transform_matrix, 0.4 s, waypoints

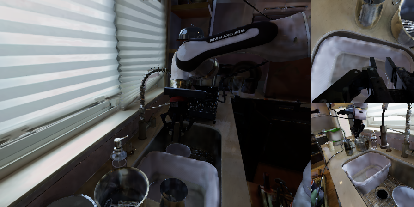R 455 54 213, -12 45 -88, 94 33 4, 22. Camera 311 525 529, 42 -84 -34, -89 -45 1
matrix: -0.306 0.944 -0.123 0.455 0.829 0.328 0.453 0.054 0.468 0.037 -0.883 0.213; gripper: 0.022

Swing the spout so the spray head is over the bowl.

matrix: -0.368 0.927 -0.069 0.493 0.896 0.373 0.239 0.004 0.248 0.026 -0.969 0.219; gripper: 0.023
